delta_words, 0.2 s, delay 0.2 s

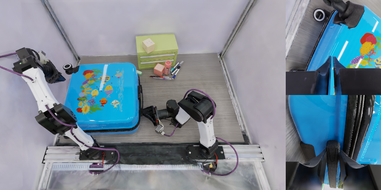R -37 871 373, -98 8 -17, -8 -100 2, 25. L -461 673 499, 1 83 56, 82 -33 47, 0. Camera 951, -3 87 50, 100 4 0

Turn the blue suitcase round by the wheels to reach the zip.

R right 10 up 3 near 25 ccw 3 tipleft 1 close 25 L right 2 near 2 tipaway 0
